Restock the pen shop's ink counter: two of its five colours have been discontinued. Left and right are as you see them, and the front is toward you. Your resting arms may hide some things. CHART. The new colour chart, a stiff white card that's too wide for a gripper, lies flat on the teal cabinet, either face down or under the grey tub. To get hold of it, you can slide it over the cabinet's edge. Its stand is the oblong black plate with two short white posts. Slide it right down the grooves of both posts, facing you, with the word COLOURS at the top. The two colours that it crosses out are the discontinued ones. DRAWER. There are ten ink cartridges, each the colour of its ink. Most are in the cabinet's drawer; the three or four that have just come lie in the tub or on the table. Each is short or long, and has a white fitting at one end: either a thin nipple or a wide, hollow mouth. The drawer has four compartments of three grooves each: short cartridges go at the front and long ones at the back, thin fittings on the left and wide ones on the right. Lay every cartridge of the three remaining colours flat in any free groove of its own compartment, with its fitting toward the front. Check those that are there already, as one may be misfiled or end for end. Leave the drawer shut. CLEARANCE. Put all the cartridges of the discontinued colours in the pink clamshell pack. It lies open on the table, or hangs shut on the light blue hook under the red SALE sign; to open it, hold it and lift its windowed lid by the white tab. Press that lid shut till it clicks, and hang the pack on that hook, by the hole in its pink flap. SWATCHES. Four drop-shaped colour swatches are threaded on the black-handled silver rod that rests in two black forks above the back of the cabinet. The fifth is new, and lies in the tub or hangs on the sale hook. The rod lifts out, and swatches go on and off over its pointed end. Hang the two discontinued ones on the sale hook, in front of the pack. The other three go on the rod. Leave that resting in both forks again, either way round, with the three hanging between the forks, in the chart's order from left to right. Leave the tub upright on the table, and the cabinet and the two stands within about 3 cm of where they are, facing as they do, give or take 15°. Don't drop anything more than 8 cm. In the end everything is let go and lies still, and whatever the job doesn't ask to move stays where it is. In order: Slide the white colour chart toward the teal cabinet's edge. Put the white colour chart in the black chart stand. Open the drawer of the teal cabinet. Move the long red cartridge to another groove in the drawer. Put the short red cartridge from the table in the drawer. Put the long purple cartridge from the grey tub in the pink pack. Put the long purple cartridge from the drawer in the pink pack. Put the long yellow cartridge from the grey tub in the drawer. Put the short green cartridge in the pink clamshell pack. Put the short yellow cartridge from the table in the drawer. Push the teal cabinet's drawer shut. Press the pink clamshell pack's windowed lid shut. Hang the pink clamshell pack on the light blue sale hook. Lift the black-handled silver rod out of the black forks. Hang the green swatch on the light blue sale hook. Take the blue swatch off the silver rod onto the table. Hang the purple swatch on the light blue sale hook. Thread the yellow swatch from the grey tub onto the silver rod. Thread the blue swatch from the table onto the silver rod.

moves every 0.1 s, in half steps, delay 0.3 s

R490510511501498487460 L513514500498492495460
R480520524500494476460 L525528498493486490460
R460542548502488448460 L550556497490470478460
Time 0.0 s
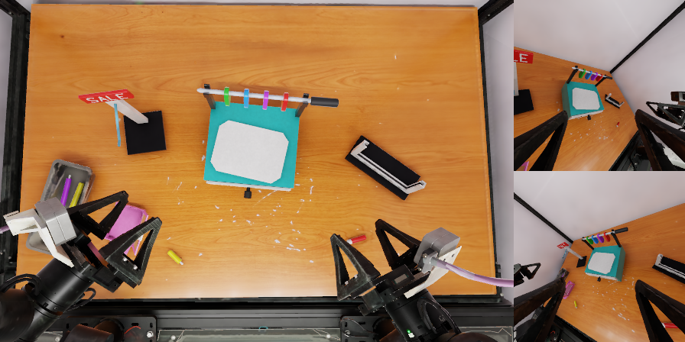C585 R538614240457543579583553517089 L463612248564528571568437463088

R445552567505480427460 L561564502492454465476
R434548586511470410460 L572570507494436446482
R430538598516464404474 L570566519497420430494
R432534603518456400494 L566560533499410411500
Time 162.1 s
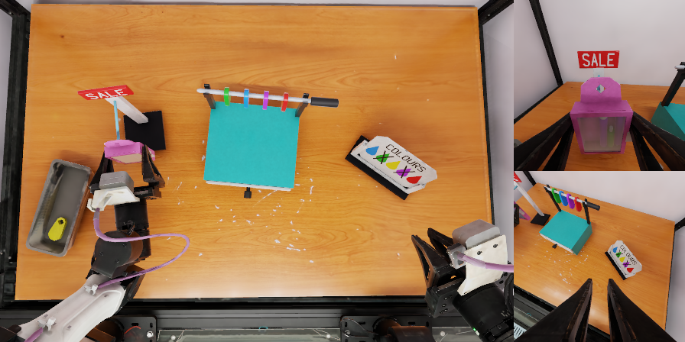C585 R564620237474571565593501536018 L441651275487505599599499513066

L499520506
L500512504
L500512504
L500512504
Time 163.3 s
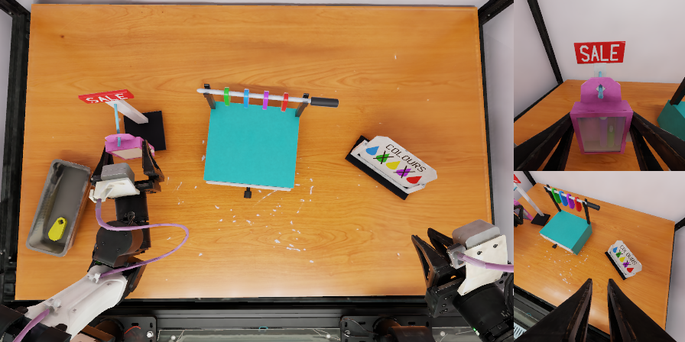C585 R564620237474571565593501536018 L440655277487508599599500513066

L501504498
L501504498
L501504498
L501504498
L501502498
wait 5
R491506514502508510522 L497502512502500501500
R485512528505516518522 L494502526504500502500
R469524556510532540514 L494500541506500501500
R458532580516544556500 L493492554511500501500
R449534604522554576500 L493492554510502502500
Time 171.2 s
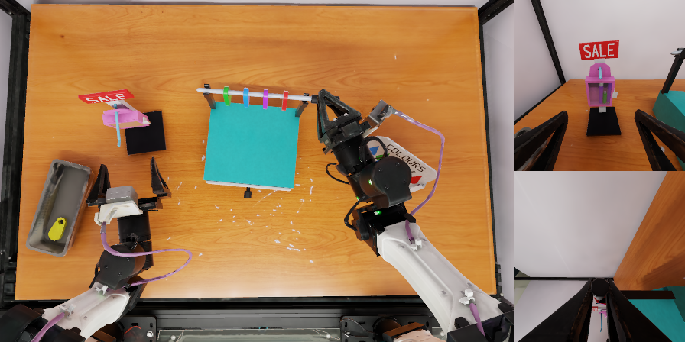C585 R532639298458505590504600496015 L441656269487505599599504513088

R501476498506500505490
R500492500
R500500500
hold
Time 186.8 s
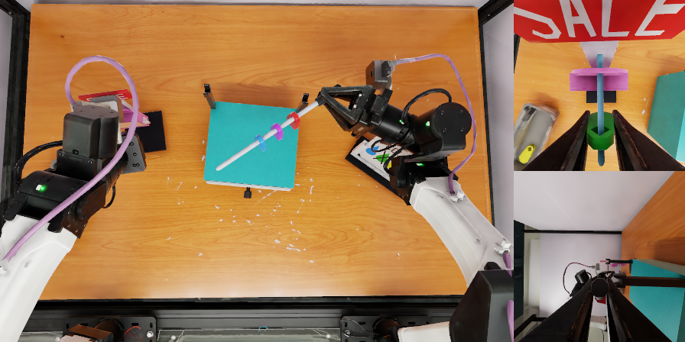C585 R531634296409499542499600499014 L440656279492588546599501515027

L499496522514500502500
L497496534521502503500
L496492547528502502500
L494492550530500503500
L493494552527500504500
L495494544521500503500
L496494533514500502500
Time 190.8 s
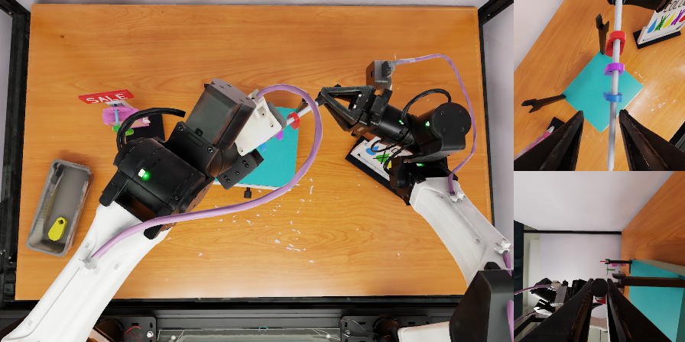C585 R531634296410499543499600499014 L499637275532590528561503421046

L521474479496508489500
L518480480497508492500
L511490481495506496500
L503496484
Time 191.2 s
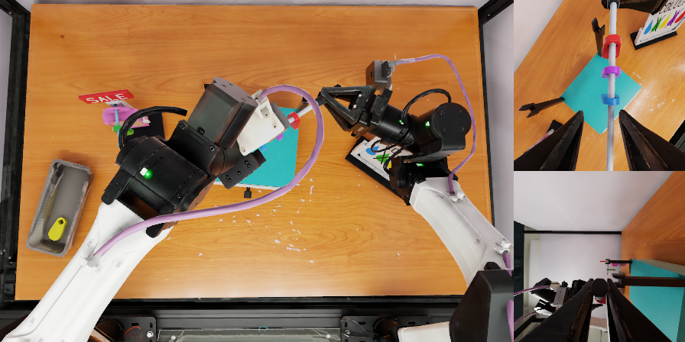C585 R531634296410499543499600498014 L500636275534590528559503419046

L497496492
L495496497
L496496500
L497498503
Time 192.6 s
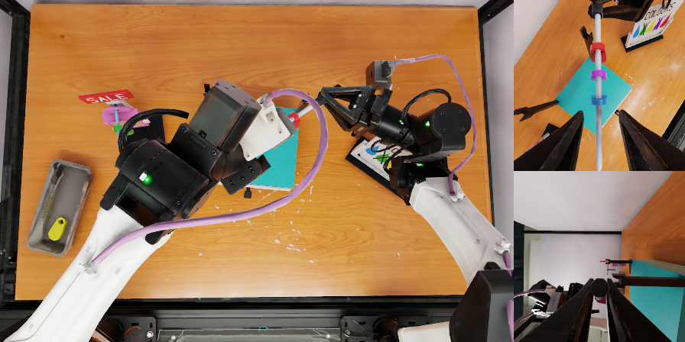C585 R531634296410499543499600498014 L502634272538589524556499417046

L522542524
L518536517
L514536513
L509534509
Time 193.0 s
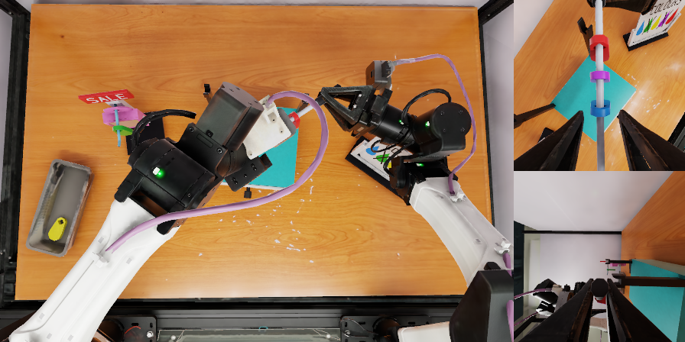C585 R531634296410499543499600498014 L504639273538589525556499417046

L508536506
L507538503496500505494
L507538503496500505494
L505536503496500505488
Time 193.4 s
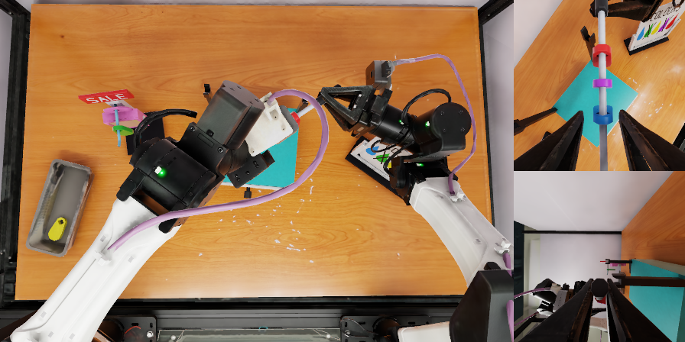C585 R531634296410499543499600498014 L505639275540588527556500417046

L504526502498500504488
L501510503499500502488
L499496502503500499488
L498492504503500499492
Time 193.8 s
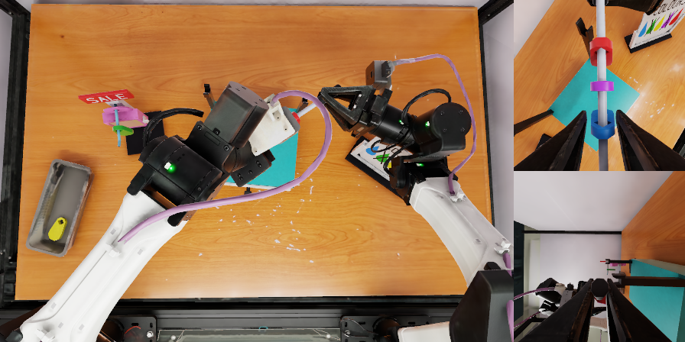C585 R531634296410499543499600498014 L505644275539589525556499417034

L498492504503500499494
L497494501502500501494
L497494501502500501504
L497494501
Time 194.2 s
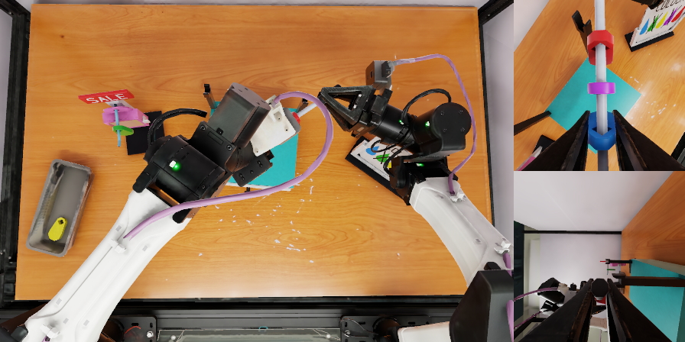C585 R531634296410499543499600498014 L506645275538589525556499417027

L483494494
L467494487
L445494470
L427492453
L413492446
L412492448
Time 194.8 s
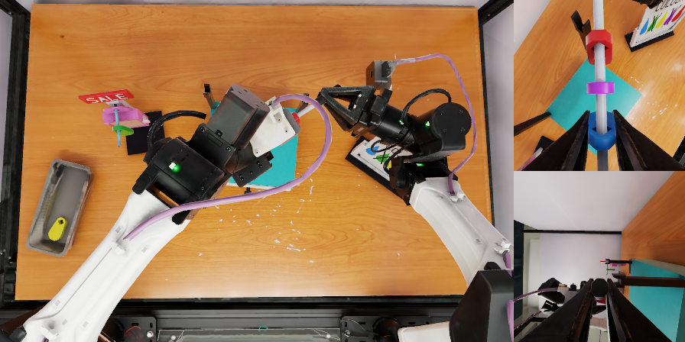C585 R531634296409499542499600499014 L505645275539588526555500416027

L427490457
L440490463
L446492464
L447492462
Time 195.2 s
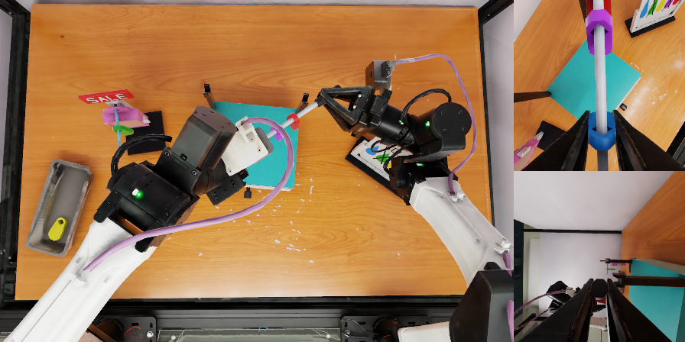C585 R531634296409499542499600499014 L494645267537589526555501417027

L440492453496500500500
L438490445492500503500
L440486426483502514500
L439482408475504526500
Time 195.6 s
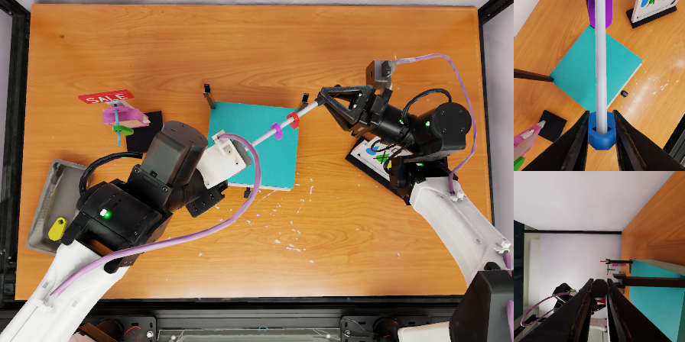C585 R531634296409499542499600499014 L486645263537589527556502417027

L435496397466506539500
L432508395461506550500
L437520402462508553500
L440536410464508554500
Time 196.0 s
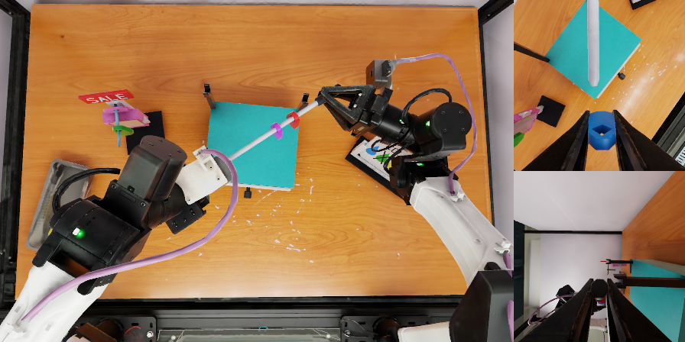C585 R531633296409499543498600499014 L478645255530593521556500417027

L441560422463508556500
L443572432462508557500
L446594435462510562500
L445612437462512564500
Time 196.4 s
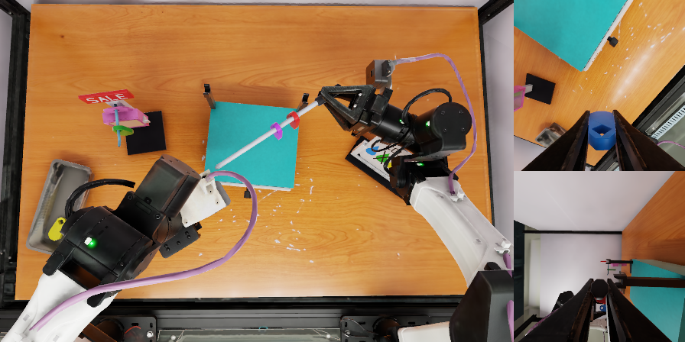C585 R531633296409499543498600499014 L471648243510599507552501414027

L453622445464512563500
L458622458469512558500
L468596474478508547500
L474574484486506535500
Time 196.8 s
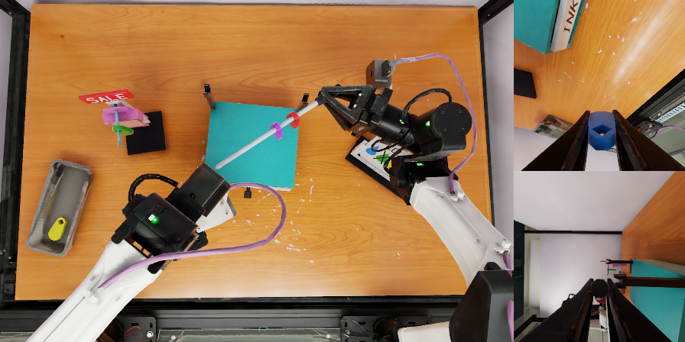C585 R531633296409499543498600499014 L467662236484598492545500411027

L479536488494500523500
L482512487495498515500
L481500484496496514500
L480498482494496513500
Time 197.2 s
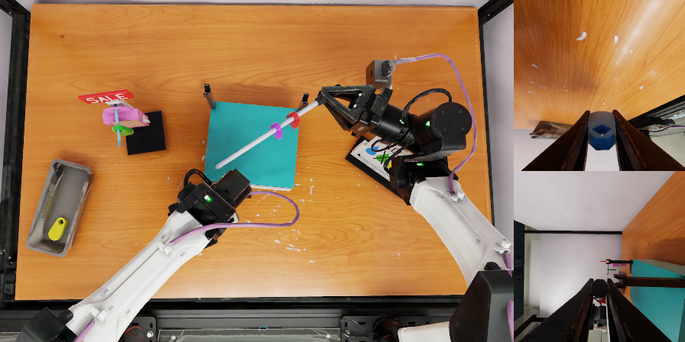C585 R531633296409499543498600499014 L465678234464592484539499408027

L481496480492496512500
L481496480492496512500
L481498480492498512500
L482498481493498510500
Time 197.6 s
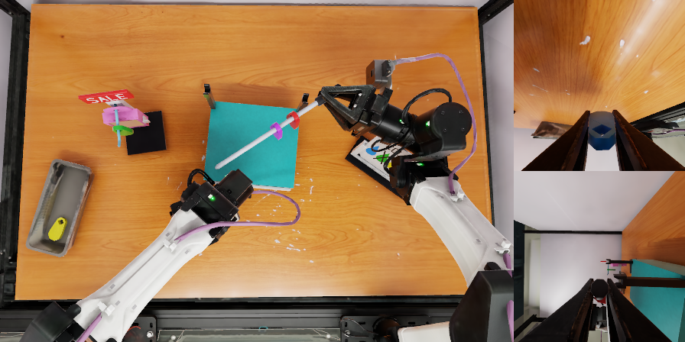C585 R531633296409499543498600499014 L465679235463592485539501408027

L485498484492500507500
L492496490496500505500
L495496496
hold
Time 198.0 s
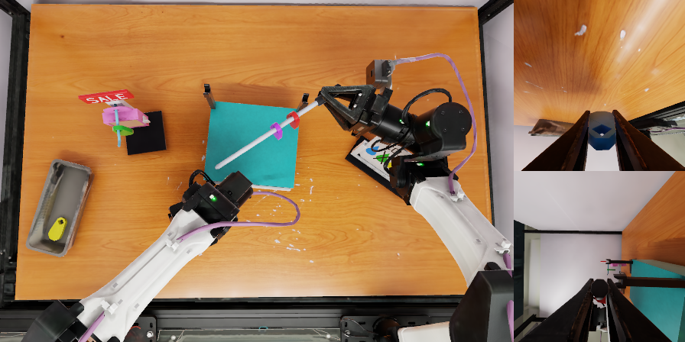C585 R531633296409499543498600499014 L463679233460590483540501408027

hold
hold
hold
L502512501
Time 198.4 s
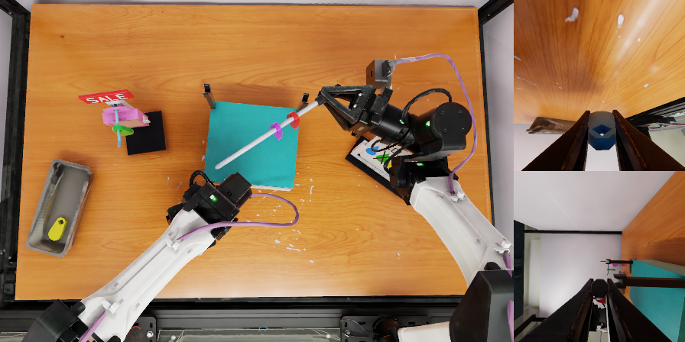C585 R531633296409499543498600499014 L462679232458589482540500408027

L502524501
L502534501
L506540505
L511540510504500495500
L512536512505500494500
L512526512505500494500
L512518512505500494500
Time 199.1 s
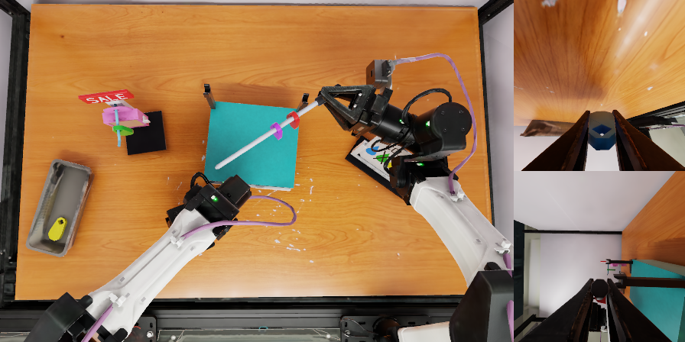C585 R531633296409499543498600499014 L461682230456588480540499408027

L510512511505500494500
L511510510504500495500
L509508509504500495519
L509508509504500495519
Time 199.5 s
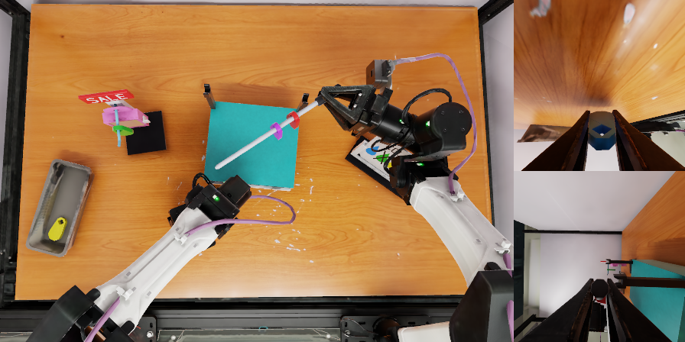C585 R531633296409499543498600499014 L461685231457588480540499408027

L507508508504500495515
L506506505
L503504503
hold
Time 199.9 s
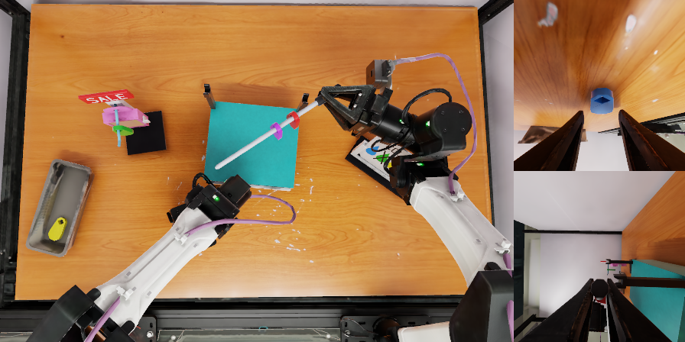C585 R531633296409499543498600499014 L461686231458589481540500408045

hold
hold
L499480497
L499460497
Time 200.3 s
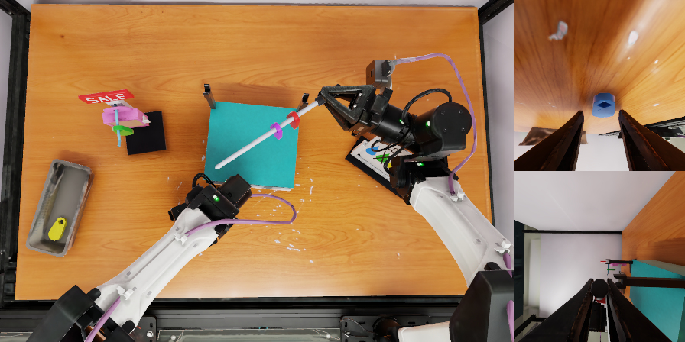C585 R531633296409499543498600499014 L462686232459589483540500408045

L499428497
L499398497502498496500
L503360499509496486500
L502330496515492478500
L509312500518490471500
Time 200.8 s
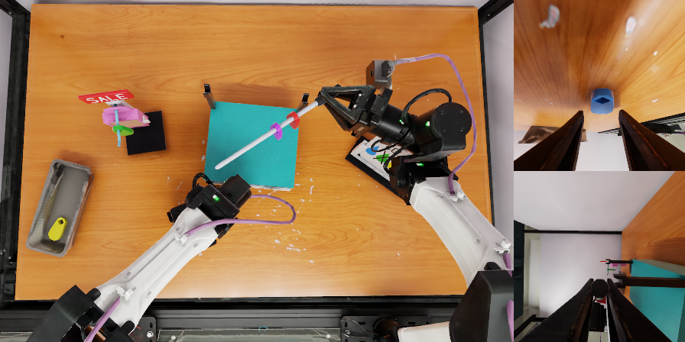C585 R531634296409499543499600499014 L461684231457588481540499408045

L517308501519488465500
L535320519520486456500
L547332533523484451500
L563348549526484448500
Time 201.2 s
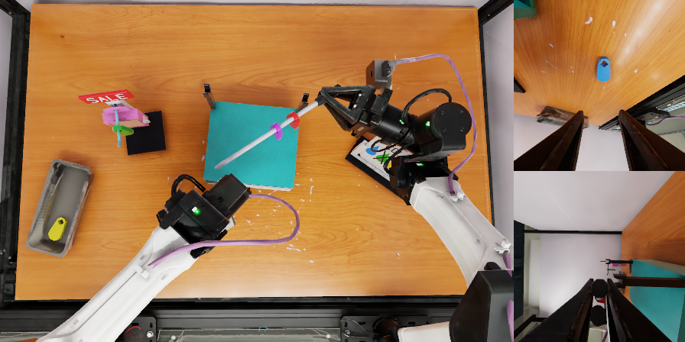C585 R531634296409499543499600499014 L464663233467594489540504409045

L575360561529486443500
L584384570523486445500
L592410578518488447500
L600452588511490452500
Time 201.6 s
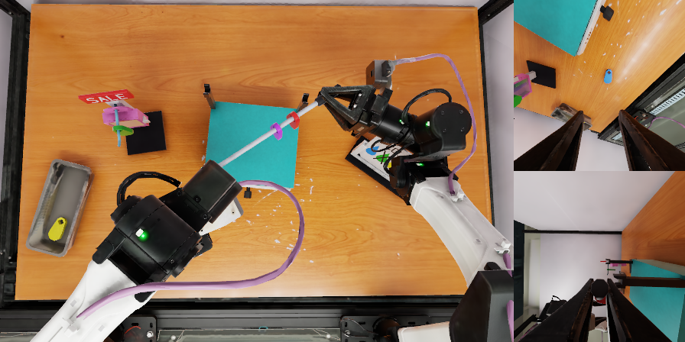C585 R531634296409499543499600499014 L472640241490599503546507412045

L606478595511492452500
L606496600513494453500
L609500608519494454500
L605502611523496455500
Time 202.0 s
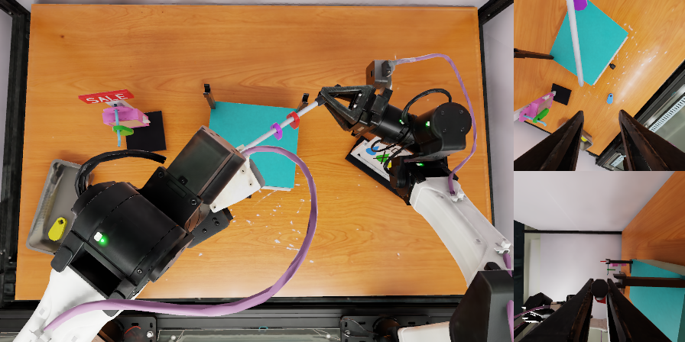C585 R531634296409499543499600499014 L485628253511599513552505415045

L603504610525496456500
L587498593522498462500
L571488579520498465500
L550470559518498471500
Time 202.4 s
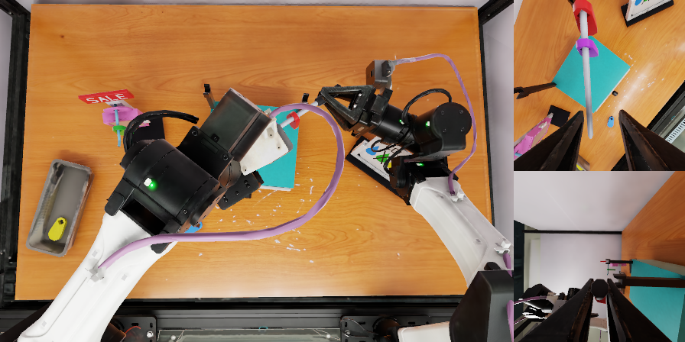C585 R531634296409499543499600499014 L498634266523596516554501416045

L534460540516498474500
L524456529513498477500
L519456524512498479500
L517458521511498481500
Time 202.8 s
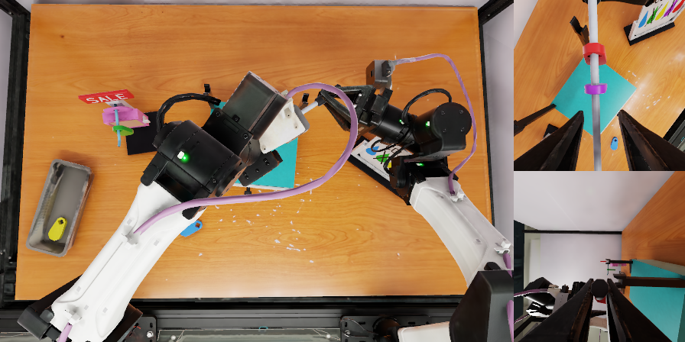C585 R531634296409499543499600499014 L506640274530593520554500416045

L517460521510498483500
L514462517509498485500
L512466512508500488500
L508478506505500494500
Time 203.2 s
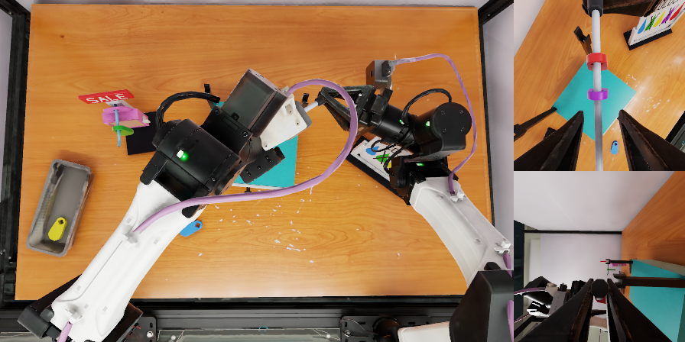C585 R531634296409499543499600499014 L507639276533592521555500416045

L502490501
hold
L497502497
L497502497
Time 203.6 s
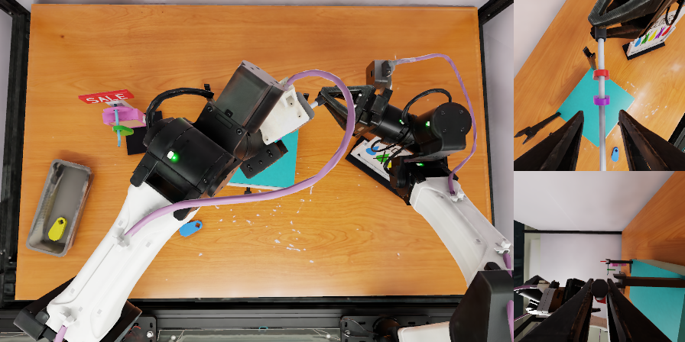C585 R531634296409499543499600499014 L509634278538589525555500417045

L497502497
hold
hold
L497502497
L497502497
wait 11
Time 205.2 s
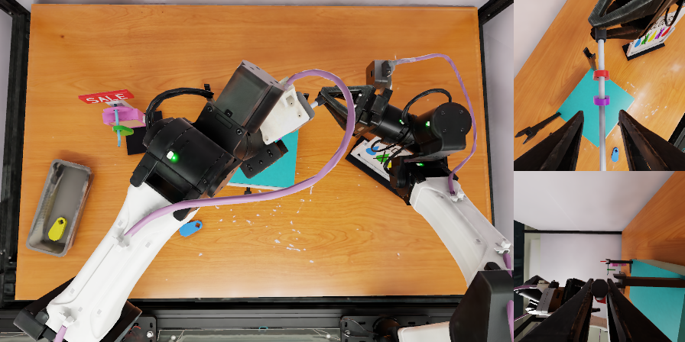C585 R531634296409499543499600499014 L509634278538589525555500417045

L508514502501502498500
L518530504
L524538509
L533530520508502493500
L537520524510502492500
L537520524510500492500
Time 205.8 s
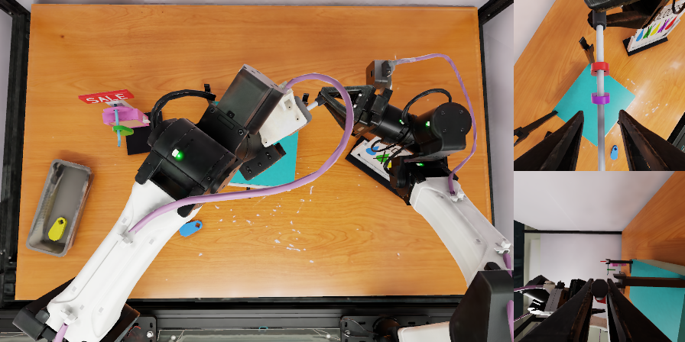C585 R531634296409499543499600499014 L508639277536591522555498417045

L532506521510500492500
L525508518507500494500
L517504515506500496500
L516502512504500495500
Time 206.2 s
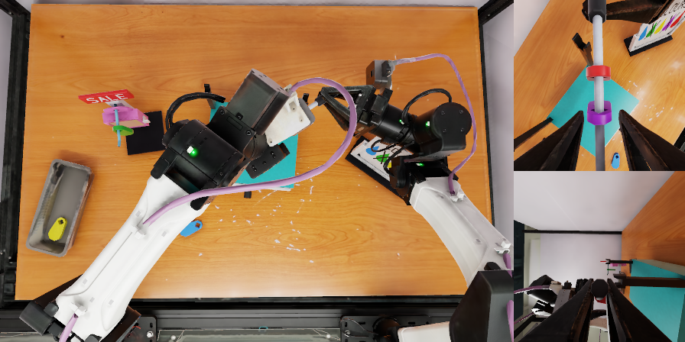C585 R531634296409499543499600499014 L511643278537590523555499416045

L516504512504500495494
L516504512504500495494
L514504509503500497488
L511506505501500498488
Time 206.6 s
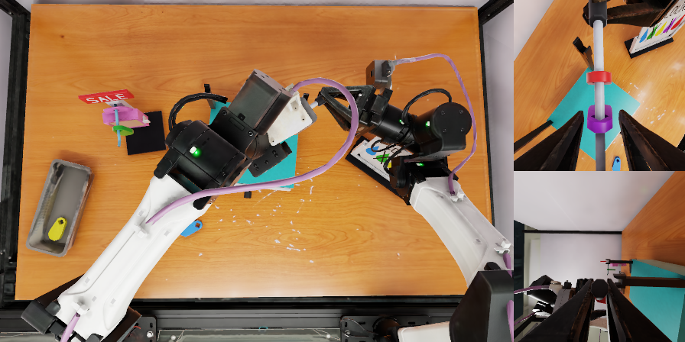C585 R531634296409499543499600499014 L511643279538589524555500417045

L505508503500500500488
L503510503500500500489
L501510503499500502491
L499512502497500501494
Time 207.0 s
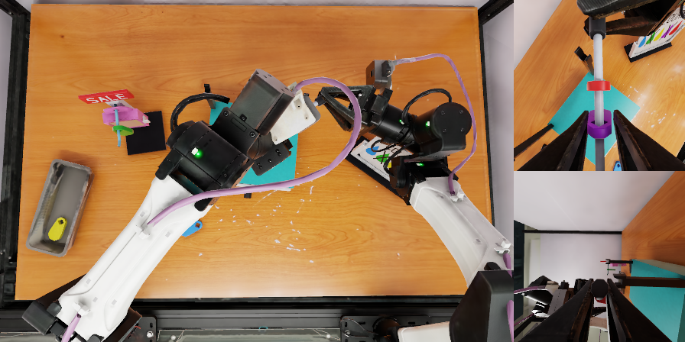C585 R531634296409499543499600499014 L513642280539588526555500417030

L498512499497500503494
L498512499497500503504
L498510499
L483508494
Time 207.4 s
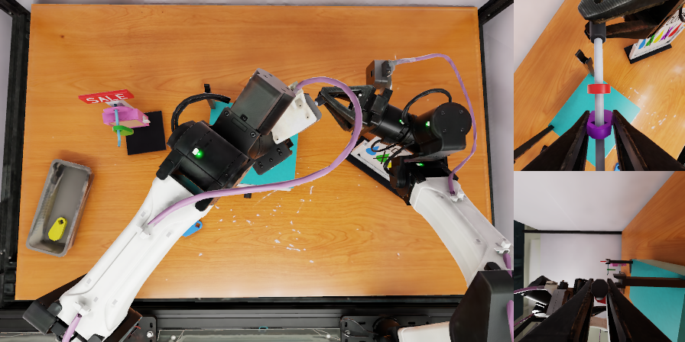C585 R531634296409499543499600499014 L514642280540588527555501417028

L467504489
R498496499 L450504475
R498490499 L434498461
R499486502 L415494450
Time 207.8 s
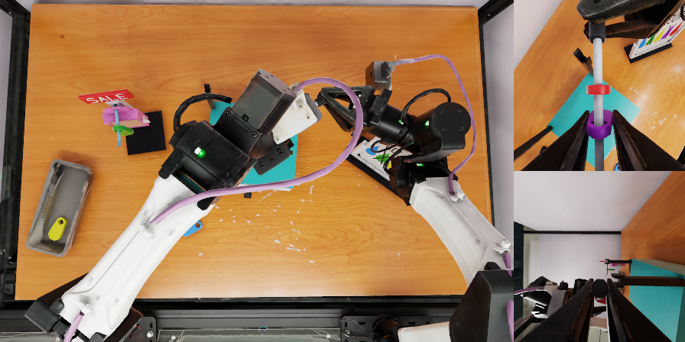C585 R531635296410500543499600498014 L514643280540588527555500416028

R500486504 L407494448496500505500
R500486504 L409494449
R502488505 L413496451
R502490505 L414496449497502505500
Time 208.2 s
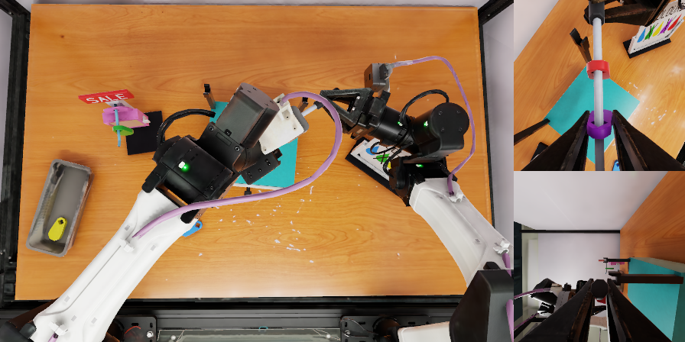C585 R531635295409501542499600497014 L508644275541587527555500417028

R500492504 L414498449497502505500
R500494504 L421498452497502505500
R501496503 L430500456497504505500
R501496503 L435500459497504505500
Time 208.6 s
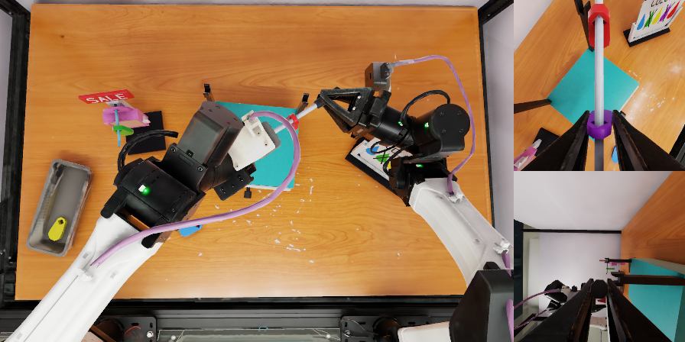C585 R531634296409499542499600499014 L498644269541587527556499417028

R499496502 L436500457497504505500
L426502455496498505500
L419502456495494506500
L413508469492476507500
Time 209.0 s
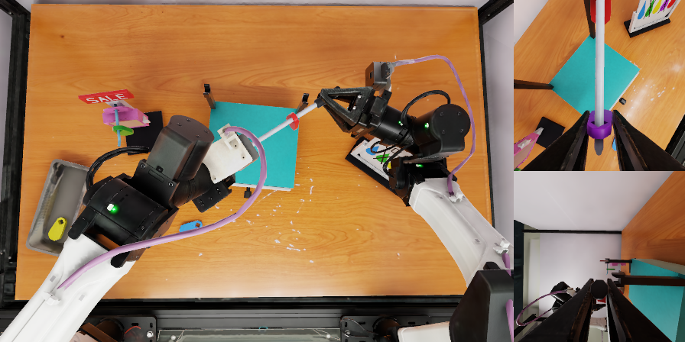C585 R531634296409499542499600499014 L490644265541587527556500417028

R501506498 L414506486492462507500
R500510496 L409498502495442506500
R500510496 L401494509496426505500
R501510498 L389496512498412504500
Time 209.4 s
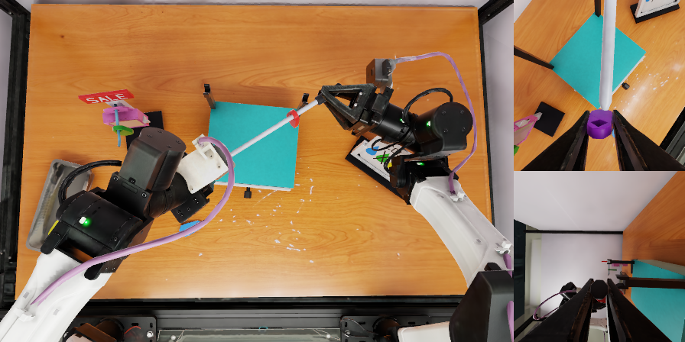C585 R531632297409498542498600499014 L480647261537589526561498421028

R501510498 L381498515501404503500
R499510497 L387498516504408502500
R501510498 L397494518508412502500
R501510498 L409490520511420501500
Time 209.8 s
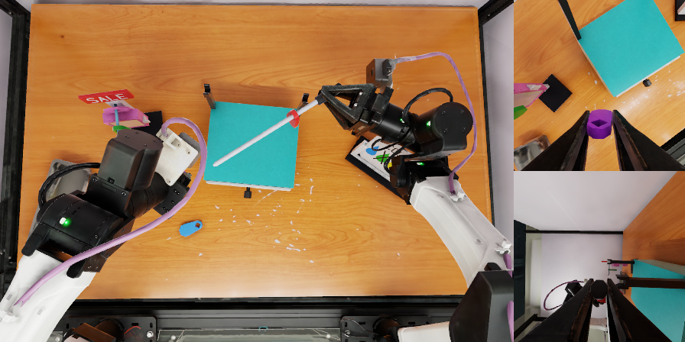C585 R531632297409498542498600499014 L467650263523592532583498445028

R499510497 L415488518513424500500
R499510497 L419486518515432500500
R501508498 L424488517515438500500
R499508497 L443488522515456500500
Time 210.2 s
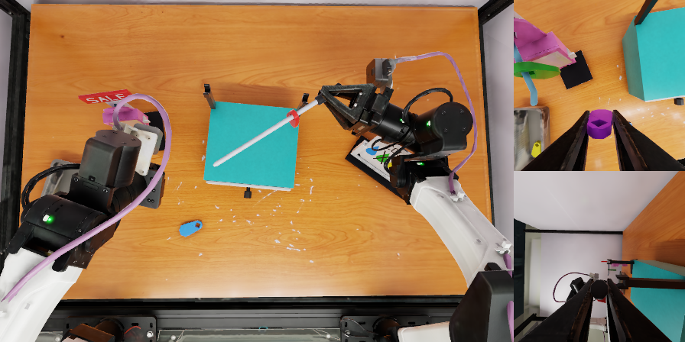C585 R531633297409498542498600500014 L453653265507593536598500482028

R501504498 L461490528513470500500
L474490523511484501500
L482492516508490502500
L485492508505494503500
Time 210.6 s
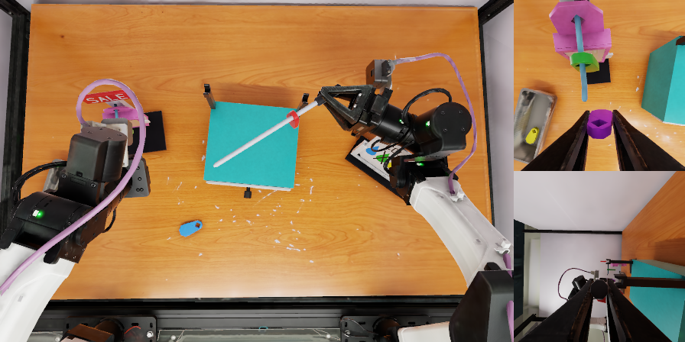C585 R531633296409499542499600499014 L444654268496592540600500508028

L488490508505494503500
L489492506505496503500
L489490506505496503500
L489492504505496503500
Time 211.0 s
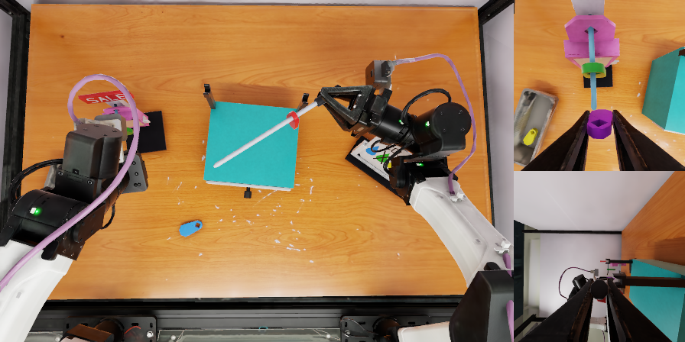C585 R531634296409499542499600499014 L443654270495591541599500512028

L490494502
L496494500
L496496498
L499496497
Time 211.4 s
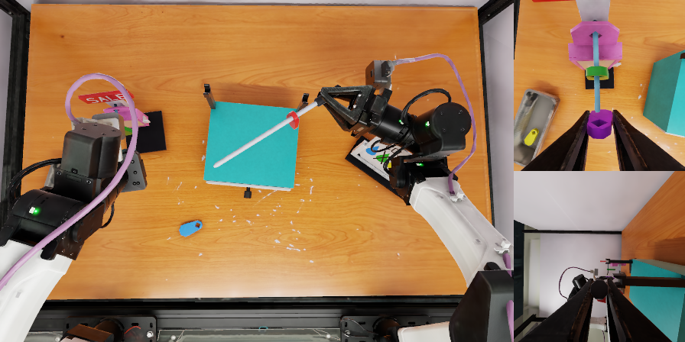C585 R531634296409499542499600499014 L442654271494590542599500513028

L500496496
L500496496
L500496496
L501494498
L500494500
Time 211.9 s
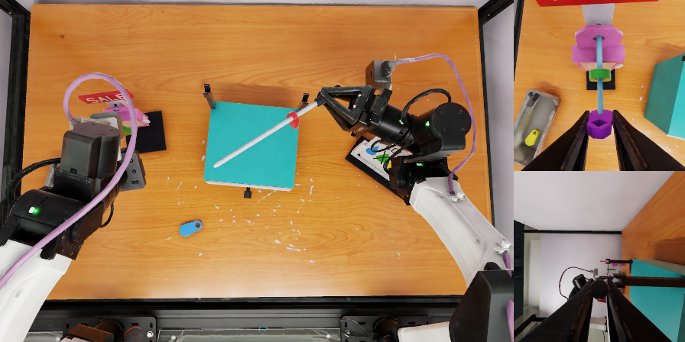C585 R531634296409499542499600499014 L441654271493590543599501514028

L502498501
hold
hold
L503496503
